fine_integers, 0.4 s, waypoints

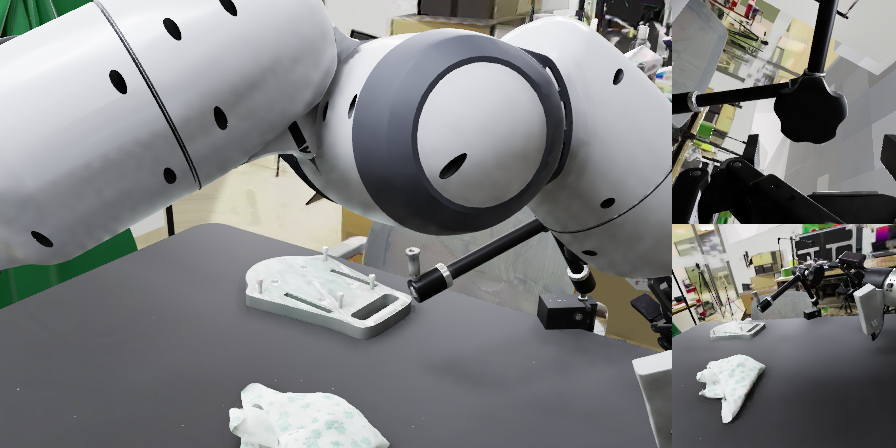R 725 -171 198, 52 84 12, -43 14 89, 85. Camera -78 -411 566, 71 60 -38, 64 -77 0
72521,-17064,19818,897,17080,16882,8480

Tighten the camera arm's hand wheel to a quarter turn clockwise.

73304,-17379,19250,1032,16965,17046,8476
